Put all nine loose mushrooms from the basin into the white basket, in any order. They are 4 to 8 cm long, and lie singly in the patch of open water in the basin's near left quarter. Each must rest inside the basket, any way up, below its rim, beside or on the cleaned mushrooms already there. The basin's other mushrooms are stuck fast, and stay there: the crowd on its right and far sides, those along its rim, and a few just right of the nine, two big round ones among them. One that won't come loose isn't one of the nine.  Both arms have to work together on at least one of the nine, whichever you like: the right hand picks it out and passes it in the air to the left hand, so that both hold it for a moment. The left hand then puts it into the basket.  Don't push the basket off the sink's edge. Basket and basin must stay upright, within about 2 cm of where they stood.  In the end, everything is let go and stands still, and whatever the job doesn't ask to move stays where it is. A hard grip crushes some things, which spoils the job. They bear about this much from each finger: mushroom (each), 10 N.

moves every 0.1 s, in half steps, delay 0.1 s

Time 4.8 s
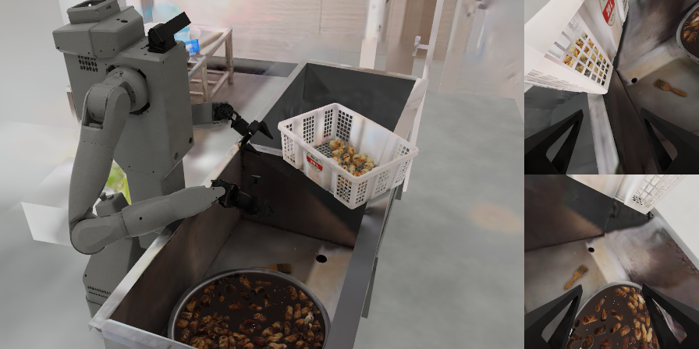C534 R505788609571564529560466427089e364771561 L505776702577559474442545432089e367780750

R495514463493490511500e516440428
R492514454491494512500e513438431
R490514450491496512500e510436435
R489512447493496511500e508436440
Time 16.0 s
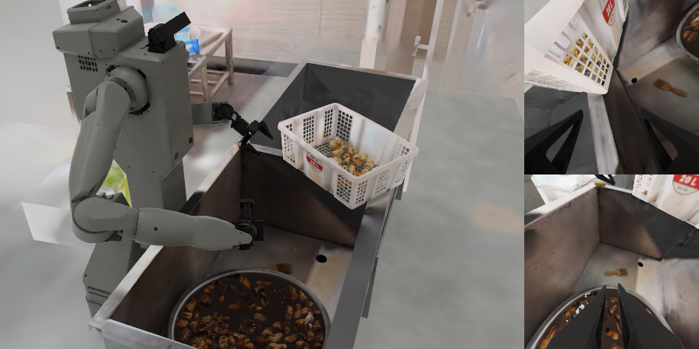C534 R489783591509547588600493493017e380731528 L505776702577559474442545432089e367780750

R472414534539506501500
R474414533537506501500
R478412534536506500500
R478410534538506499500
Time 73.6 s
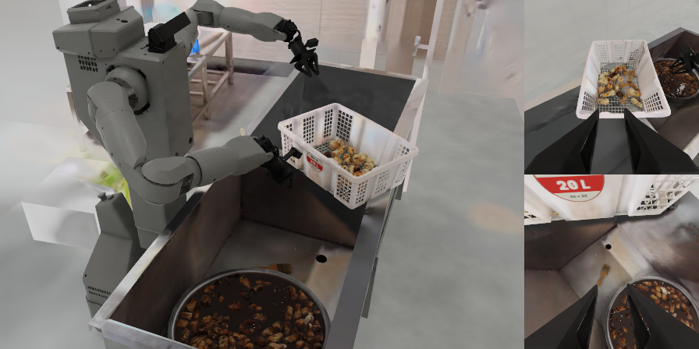C534 R522773626543587526551500414043e427708534 L554712735548561437420501440039e438682829

R468556452496500508500e457538486
R466562453497502510500
R466560455496502508500
R475552454496500506500
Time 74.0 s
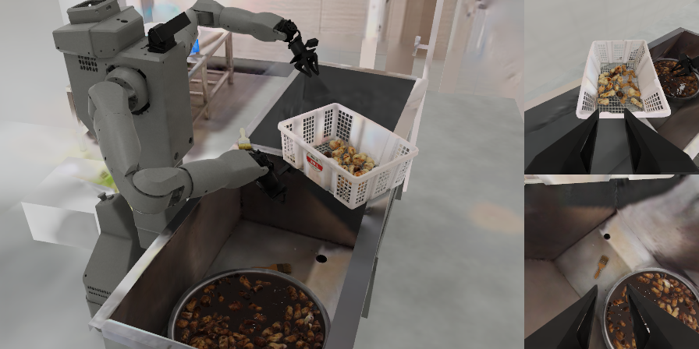C534 R516785618538589523551501414043e420713531 L554712735548561437420501440039e438682829

R475552454496500506500
R476554451496502506500e459532492
R471558455498500505500e457538494
R464566456496500508500
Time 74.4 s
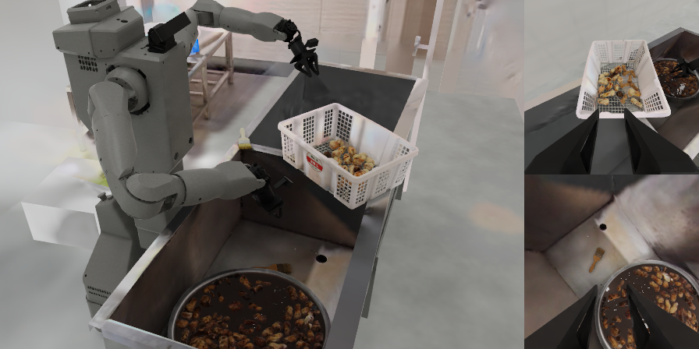C534 R512794611536591522553500415043e415716530 L554712735548561437420501440039e438682829

R463568452495502510500
R471560455496502508500
R478554457498500505500e468528499
R477554455496500506500e466532500
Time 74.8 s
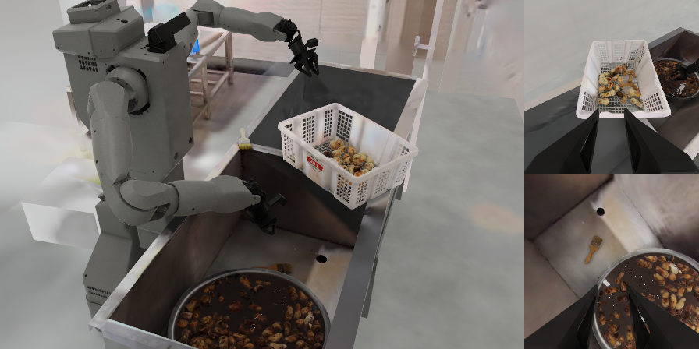C534 R506806603531593519553500415043e409720529 L554712735548561437420501440039e438682829

R467566457496502508500
R461572459497502510500
R470564460496500508500
R478556459496500506500e476528505
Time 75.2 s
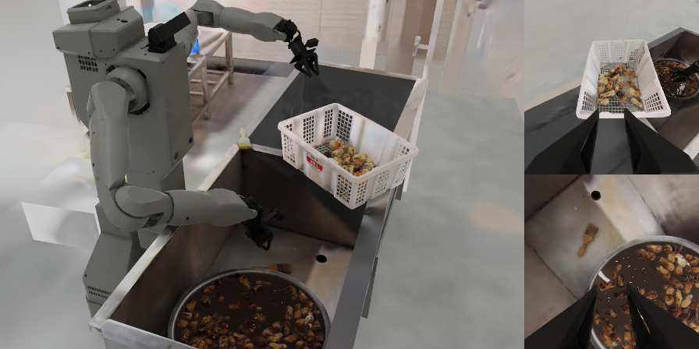C534 R500820595526595517553501415043e405725529 L554712735548561437420501440039e438682829

R481556460495500504500e474534505
R473566461496502506500
R463576463497500510500
R470568466498500507500
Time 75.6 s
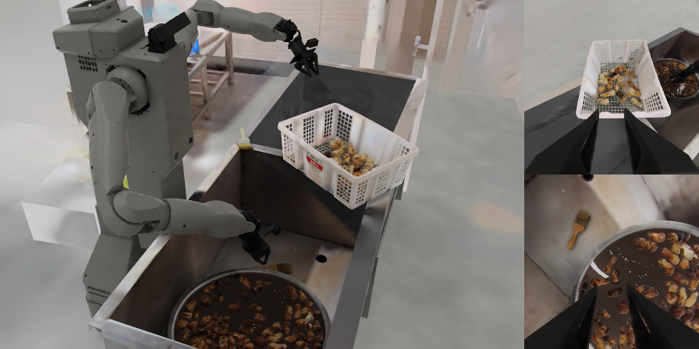C534 R496832588522596515554500416043e402729530 L554712735548561437420501440039e438682829

R490536478e484526508
R497528486e482530509
R492538490
R476550487
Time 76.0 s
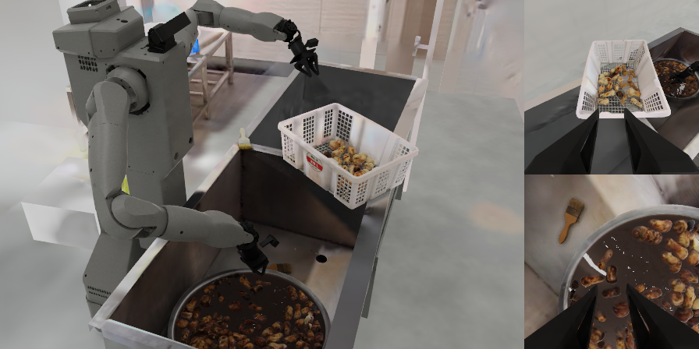C534 R496838583523596514554499416043e399733531 L554712735548561437420501440039e438682829

R483534489
R496520495
R501518497e493522511
R504518499e493524511
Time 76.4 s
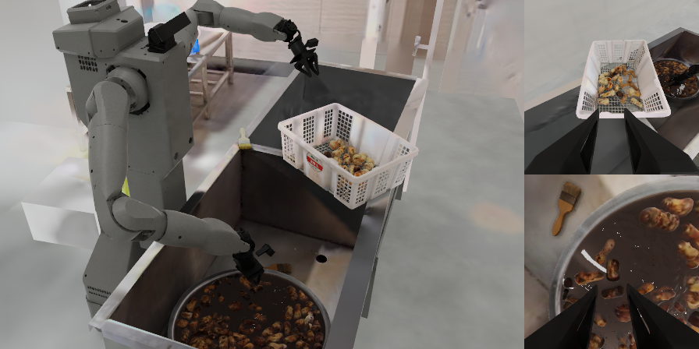C534 R494844581522597514554499416043e399735532 L554712735548561437420501440039e438682829

R494522500
R488524502
R494518500
R501514497
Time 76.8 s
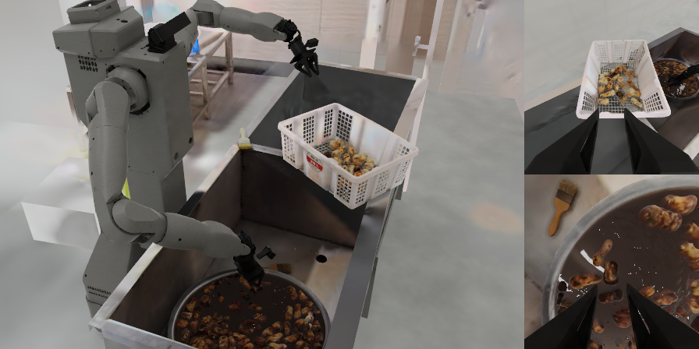C534 R493848581522597514553500415043e398738534 L554712735548561437420501440039e438682829

R499512498
R500506500
R496504501e495510504
R498502501e495510504
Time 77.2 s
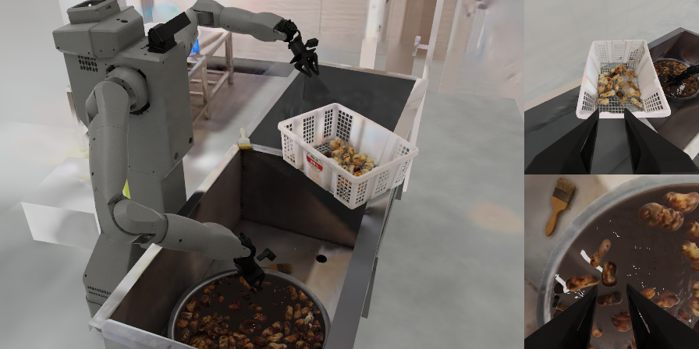C534 R493849581522597514554500416043e398739534 L554712735548561437420501440039e438682829

R496502501
hold
hold
hold
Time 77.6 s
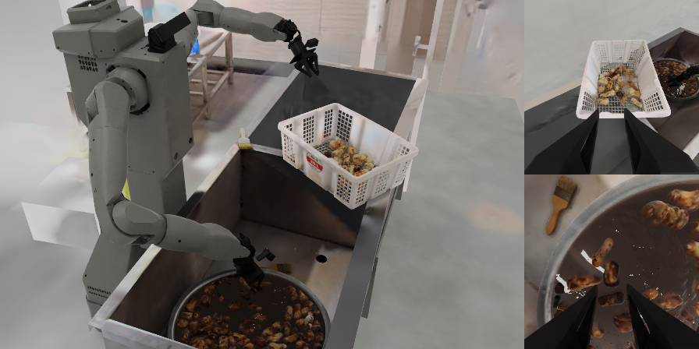C534 R493849581522597514554500416043e398740535 L554712735548561437420501440039e438682829

R503508501498500505500
R504514505495500508500
R510526509493502511500
R509530512493502511500
R505530513493502511500
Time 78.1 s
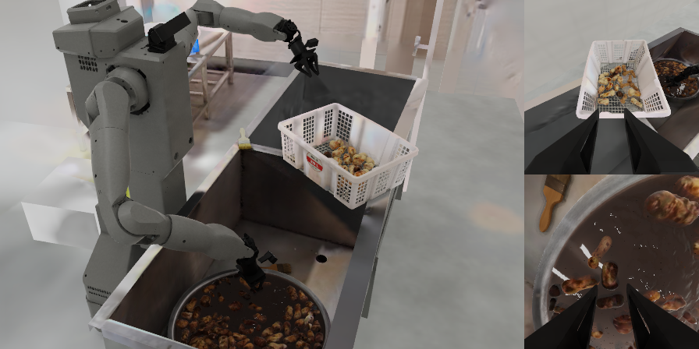C534 R494854581514599509553500415043e402742537 L554712735548561437420501440039e438682829

R503524509496502508500
R504520505
R501518502
R496518501499500503500
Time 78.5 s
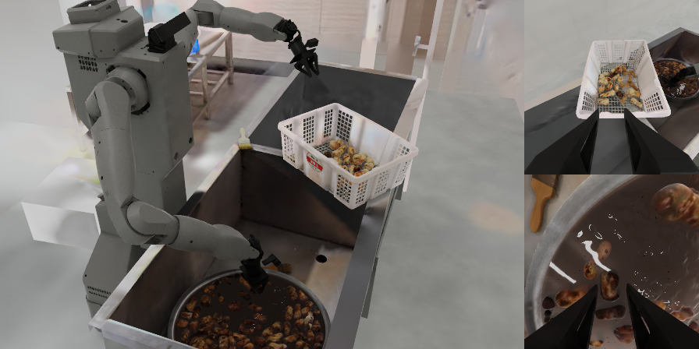C534 R495857582512599507552500414043e406745540 L554712735548561437420501440039e438682829

R497520503
R500518506
R500514506499500503500
R498508505
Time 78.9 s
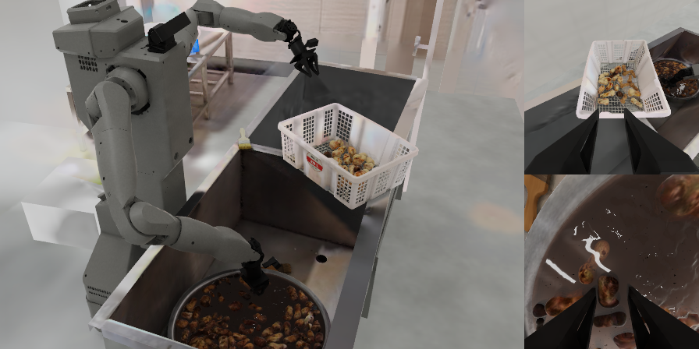C534 R495860582511599506551500414043e407746541 L554712735548561437420501440039e438682829

R498504505
R497504503
R497504503
R496502501
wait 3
R500500500500500500495
R500500500500500500495
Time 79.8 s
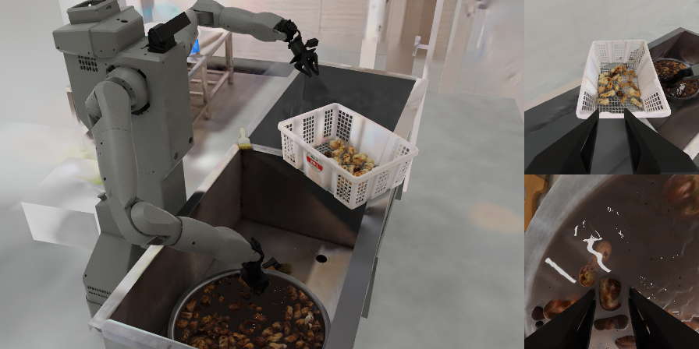C534 R495860582510599506551500414042e407746542 L554712735548561437420501440039e438682829

R500500500500500500495
R500500500500500500495
R500500500500500500495
R502500499500500500495
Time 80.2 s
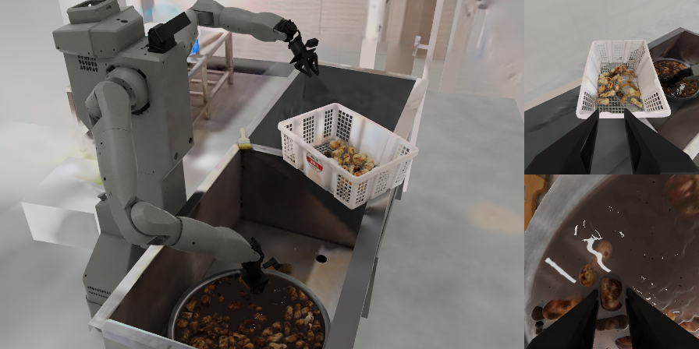C534 R495861582510599506551500414033e407746542 L554712735548561437420501440039e438682829

R502500499500500500495
R502498499500500500495
R500500500500500500495
R500500500500500500495
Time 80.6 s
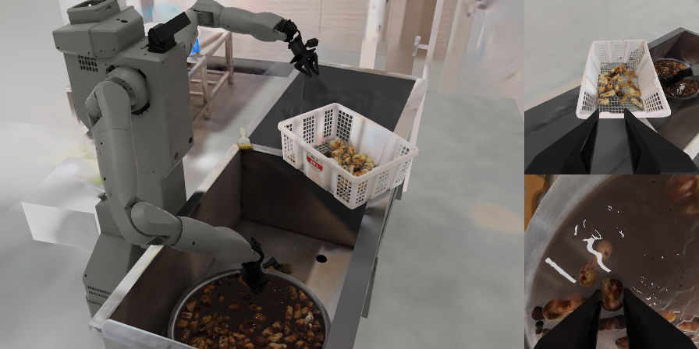C534 R495861582510599506551500414027e407746542 L554712735548561437420501440039e438682829

R500500500500500500495
R500486500500500500495
R501474502500500500508
R504450505
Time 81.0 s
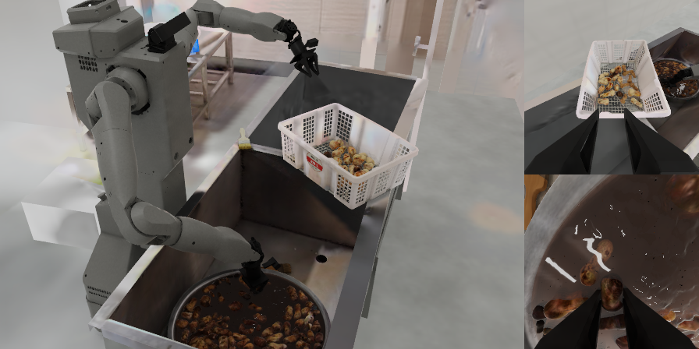C534 R494860584509599506552501415027e407745541 L554712735548561437420501440039e438682829

R509432501
R523406504502502493500
R530392512503502490500
R530388523507502489500
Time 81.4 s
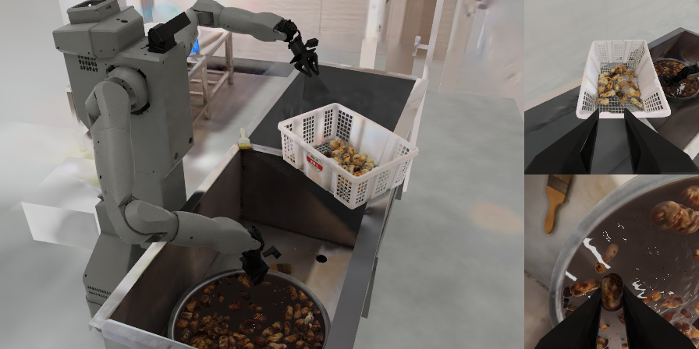C534 R496844586511599507552501414027e406740537 L554712735548561437420501440039e438682829

R534388528507502489500
R534402524504500488500
R535414519504500488500
R521452509504500492500
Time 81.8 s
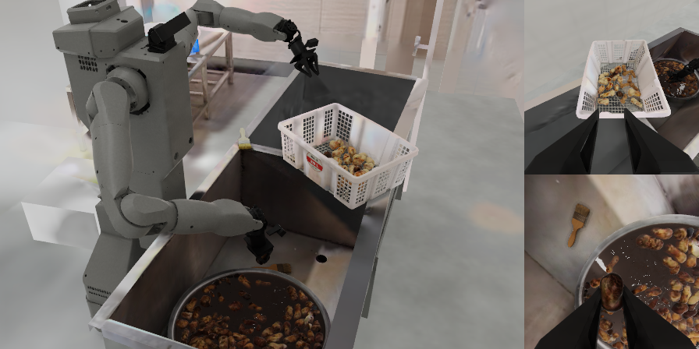C534 R502824592518598511551500414027e406733533 L554712735548561437420501440039e438682829

R504484499
R497500497
R497502497
hold
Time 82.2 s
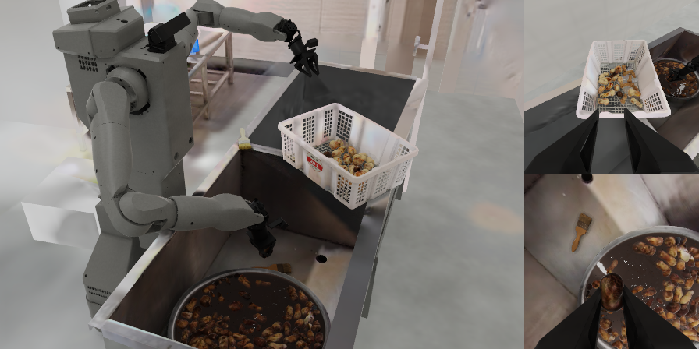C534 R503822593519597512551501414027e407731533 L554712735548561437420501440039e438682829

hold
hold
hold
hold
hold
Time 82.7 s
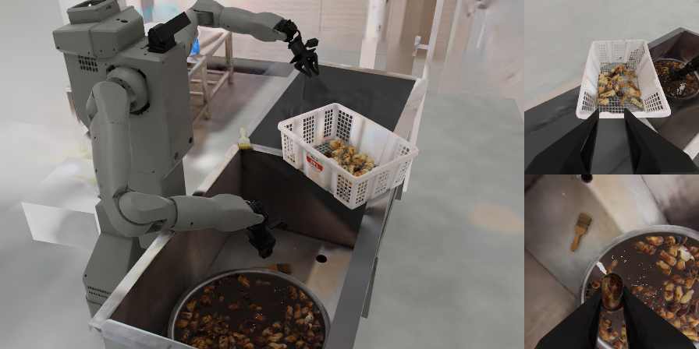C534 R503822593519597512551501414027e407730532 L554712735548561437420501440039e438682829

hold
R510474509501502497500
R518450521502502495500
R534420534505500492500
R547400540506500487500
R553390545507500485500
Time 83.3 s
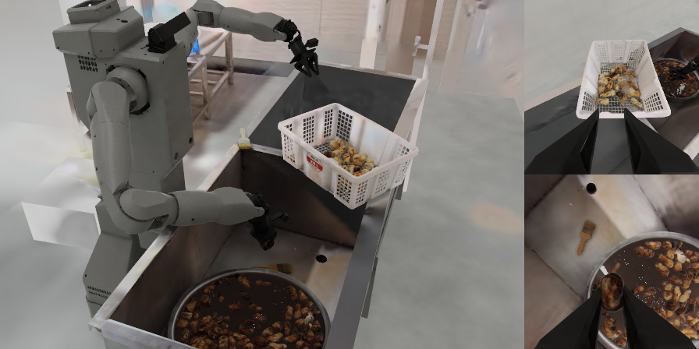C534 R507811598523596515549501413027e409726532 L554712735548561437420501440039e438682829

R551390552508500486500
R550394554508500486500
R554394561507498485500
R555396563507498485500e551456507
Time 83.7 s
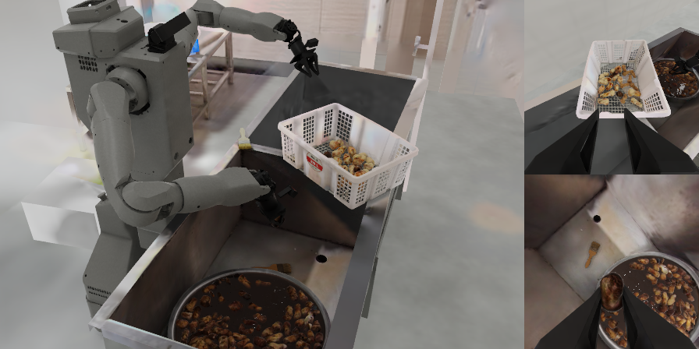C534 R517790607533592519548501412027e415720531 L554712735548561437420501440039e438682829

R551402564508498486500e557448509
R558392566508500486500
R565386568509500484500
R562396571509498484500e561450522
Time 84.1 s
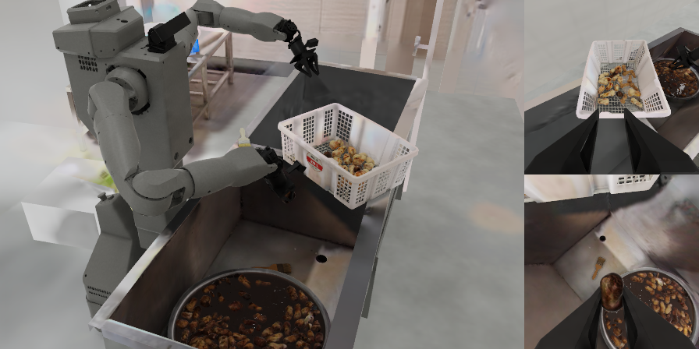C534 R528770619541588524548502412027e425712534 L554712735548561437420501440039e438682829

R555410569508498486500e564442523
R560406570506500487500e566442529
R569392573506500483500
R566398576507498485500
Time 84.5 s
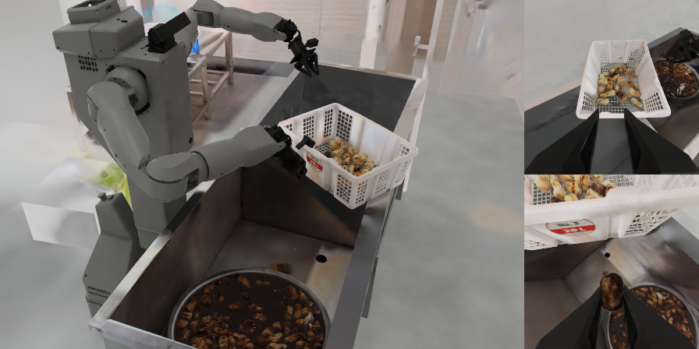C534 R538753632549582529548503412027e436704539 L554712735548561437420501440039e438682829

R562414577507500491500
R559430574505500496500e569444549
R557436573505498496500e565436551
R553434564
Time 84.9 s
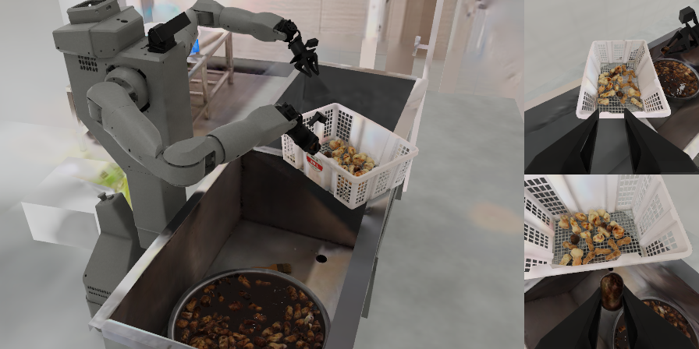C534 R549741644551580532547505412027e448697547 L554712735548561437420501440039e438682829

R551434558503498497500
R544456556
R543468554e547460553
R543476559501498504500e547458559
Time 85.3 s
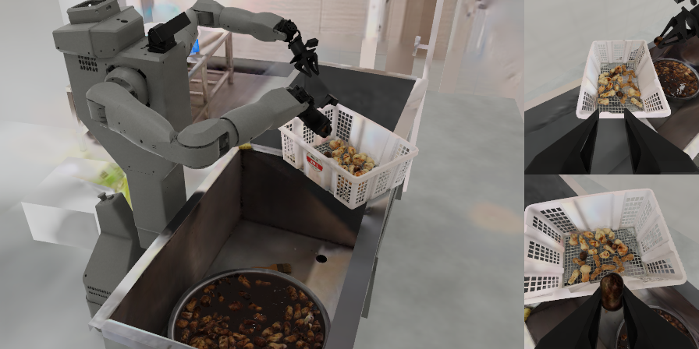C534 R559731654552579533547506412027e457690557 L554712735548561437420501440039e438682829

R546470562
R549470565501500502500
R546488566500498504500
R544508567498498505500
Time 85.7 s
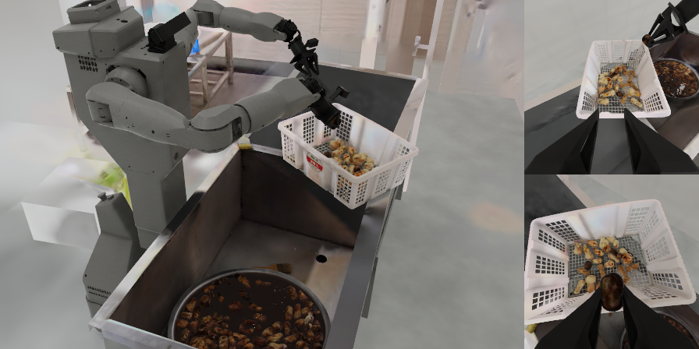C534 R569727664550580533546508412027e466686569 L554712735548561437420501440039e438682829

R543518565498498505500
R539532560498498507500
R535546553496498508500
R529560545496500506500
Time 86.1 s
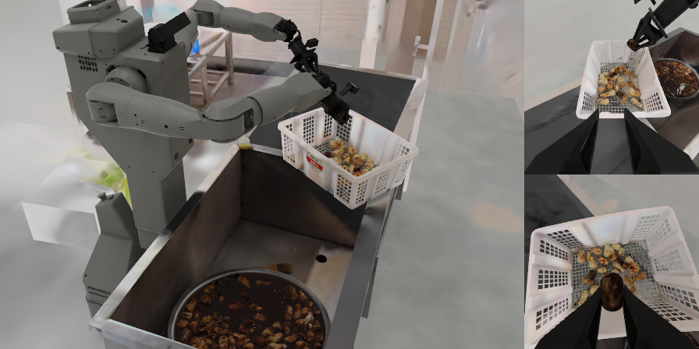C534 R578731675547582533546509412027e473687582 L554712735548561437420501440039e438682829

R526564542496500506500
R520566537498498507500e519522557
R519566534498498507500
R516566526496500506500
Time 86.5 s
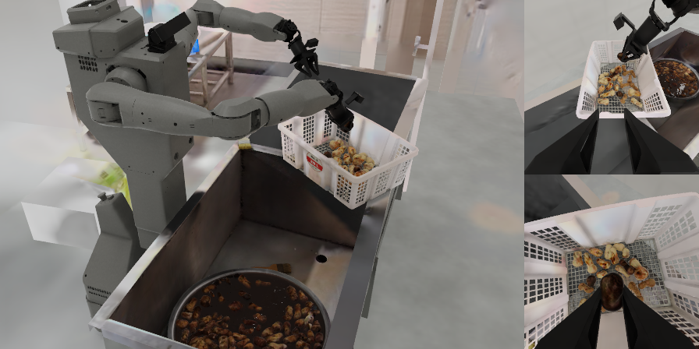C534 R582745681543585531546509412027e477692593 L554712735548561437420501440039e438682829

R513570525496500506500
R509574524498500507500
R506576523498500507500
R507574519496500506500e503556544
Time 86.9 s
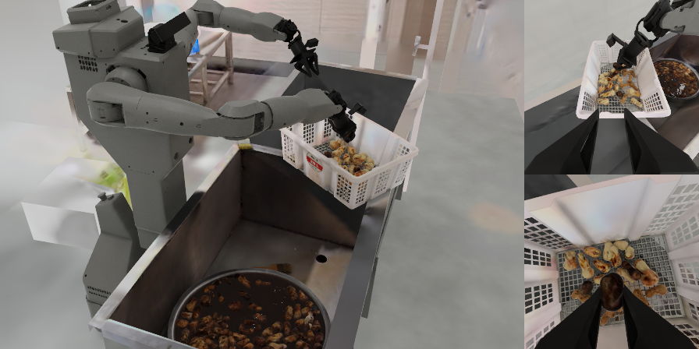C534 R585759684540587530545510411027e479699601 L554712735548561437420501440039e438682829

R506572517496500506500e501558544
R498550518
R497546514
R502538510
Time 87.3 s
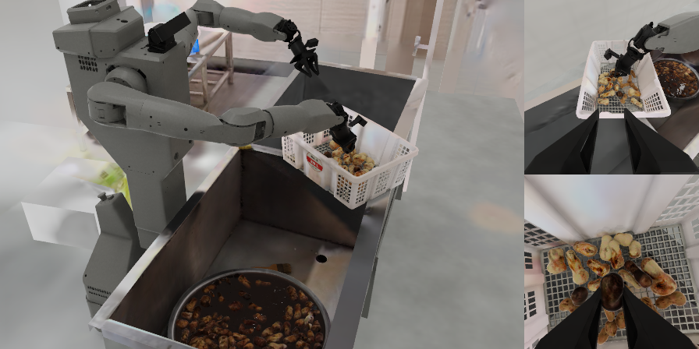C534 R586771686537589528545510411027e479707608 L554712735548561437420501440039e438682829

R507536506
R501528508499498503500e496528518
R497526510e495530517
R495526510
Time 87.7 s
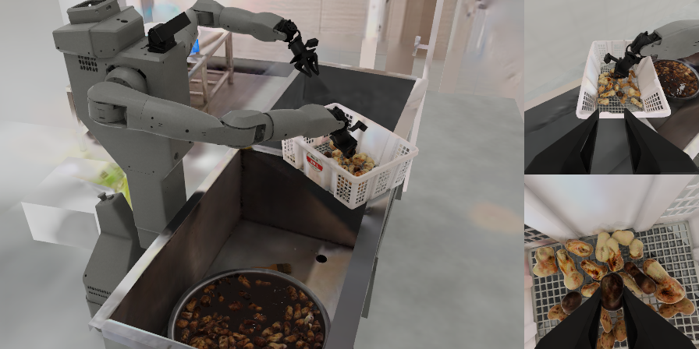C534 R587776686537589528545509411027e479710611 L554712735548561437420501440039e438682829

R496524508
R502516506
R502512506
R500514506
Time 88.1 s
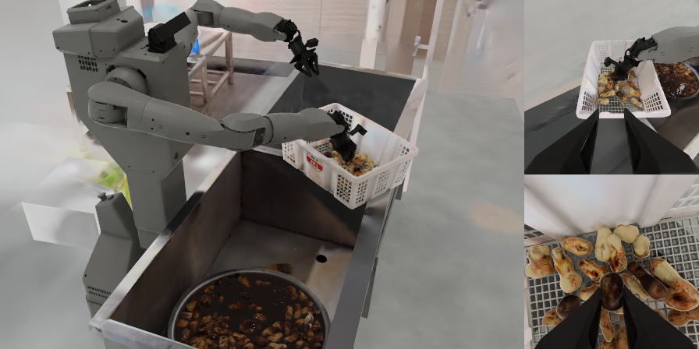C534 R587779686537589528545509411027e478713612 L554712735548561437420501440039e438682829

R498514507
R498514505e495520510
R498508507e496518508
R496506508
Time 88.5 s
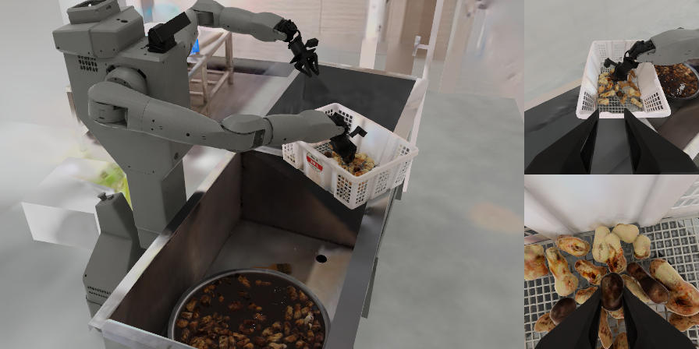C534 R587782686537588528545509411027e478715613 L554712735548561437420501440039e438682829

R497504503
R500498504
R500498504
R500498504
hold
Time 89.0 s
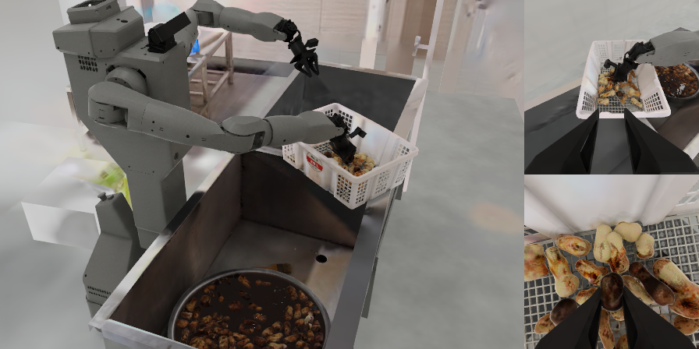C534 R587782687537589528545509411027e477716614 L554712735548561437420501440039e438682829

hold
hold
hold
R500500500500500500514
R500500500500500500513
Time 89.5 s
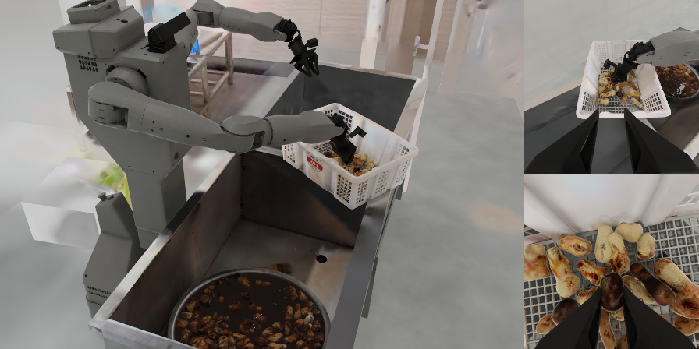C534 R587782687537589528545509411032e478716614 L554712735548561437420501440039e438682829

R500500500500500500508
hold
hold
hold
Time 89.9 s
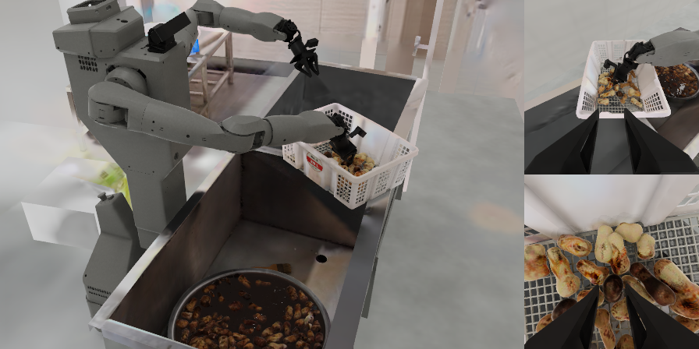C534 R587782687537589528545509411039e478716614 L554712735548561437420501440039e438682829

R499486498
R499472498
R497446497
R497424492503502497500
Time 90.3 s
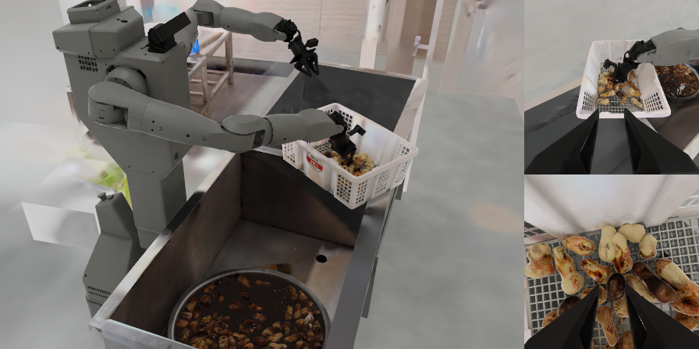C534 R586778689536589528546510412039e478714612 L554712735548561437420501440039e438682829

R498402482504506494500
R495390474506506493500
R485384471508506493500e496440427
R482382468508506493500e495428423
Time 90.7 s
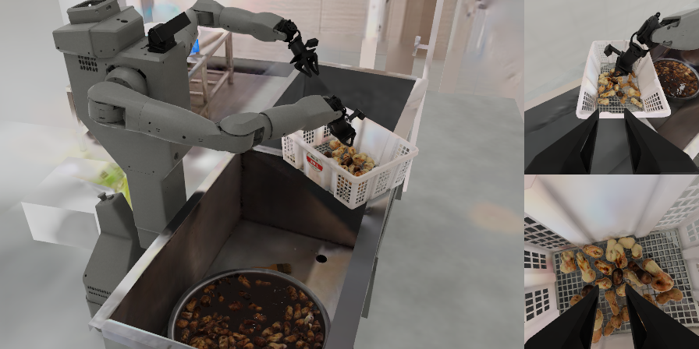C534 R583757687540586531543513411039e477707602 L554712735548561437420501440039e438682829

R480376456505506490500
R474376452507508489500
R460400444507506491500
R453422436508506493500e464446402
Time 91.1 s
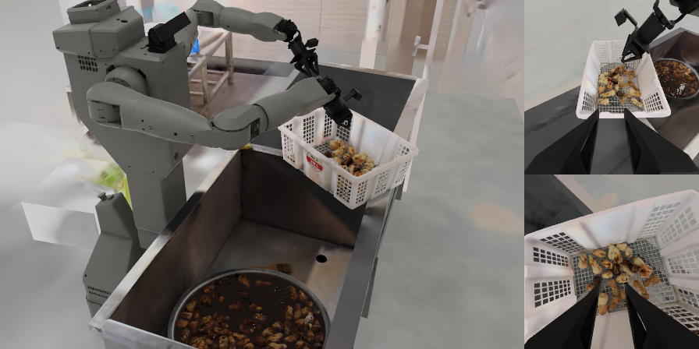C534 R577733680547582533540514410039e474696586 L554712735548561437420501440039e438682829

R452454433507506495500e461454406
R457464430502506493500
R458474437504506492500
R449498442
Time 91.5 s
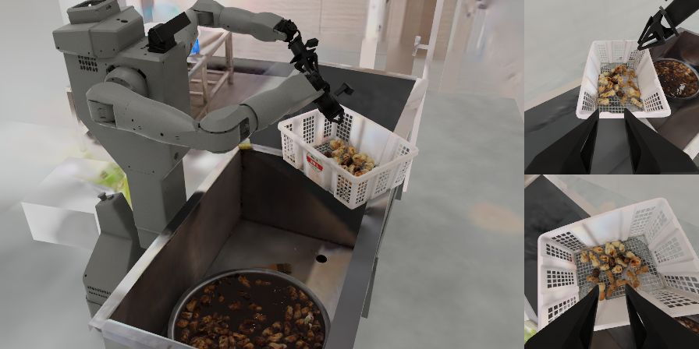C534 R568726668551579535538515409039e467691570 L554712735548561437420501440039e438682829

R448514440502504499500
R452522439502506499500
R451530441501506502500
R453536443501506502500
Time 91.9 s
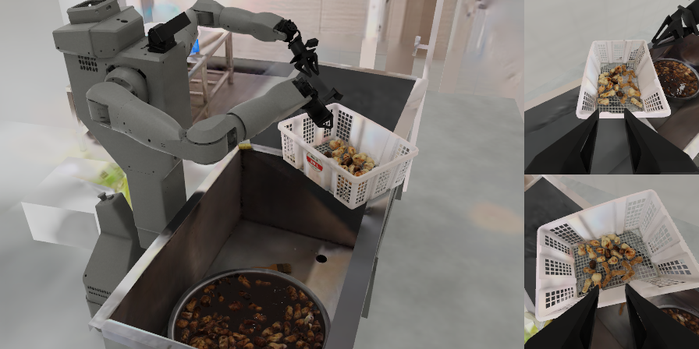C534 R558729658552578534536516408039e459693558 L554712735548561437420501440039e438682829

R455540448500506500500
R455544448
R455548448499506503500
R458548449498506505500
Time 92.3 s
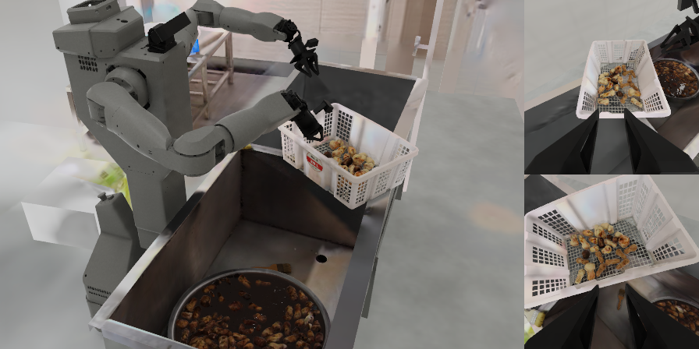C534 R549737649553578532533516407039e450696549 L554712735548561437420501440039e438682829

R459548451498506505500
R460548455498506507500
R462552454496504508500
R462554454496504508500
